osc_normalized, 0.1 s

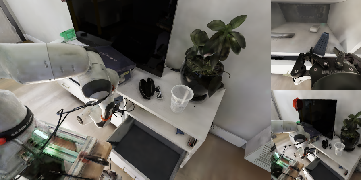R 512 -102 314, 88 -27 -39, -28 -96 2, 87. Camera -113 -480 1203, 65 22 -72, 32 -95 0

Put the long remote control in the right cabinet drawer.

[-0.010, -0.012, -0.001, 0.004, 0.000, -0.005, -1.00]
